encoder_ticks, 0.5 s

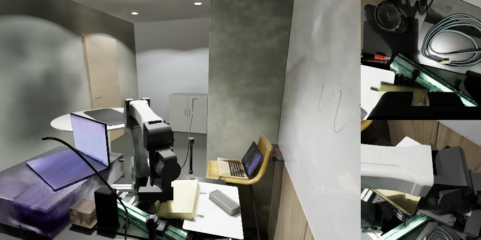R joints -48 78 67 -78 0 25, 134 -122 152, 0 -1 -100, -95 -30 0, 0. Camera 367 -680 585, -27 93 -25, 96 28 0
1505,2935,2806,1161,2053,2332,0

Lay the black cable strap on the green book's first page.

1492,2975,2806,1206,2056,2445,0
